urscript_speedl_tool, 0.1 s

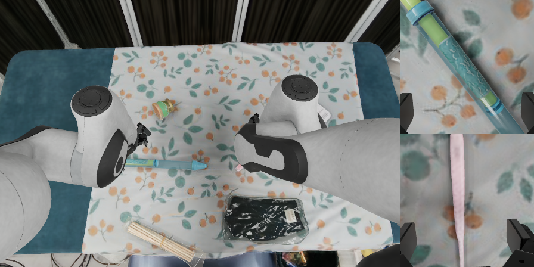R 192 801 280, 0 100 0, 66 0 -75, 75. L -188 762 233, 0 100 0, 63 0 78, 85. Camera 863, 0 93 37, 100 0 0

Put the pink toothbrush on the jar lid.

speedl(in_tool([-0.001, 0.002, 0.047, -0.02, -0.02, 0.00]), a=5) # right
rq_move(64) # right
speedl(in_tool([0.000, 0.000, 0.000, -0.01, -0.01, 1.77]), a=5) # left
rq_move(0) # left
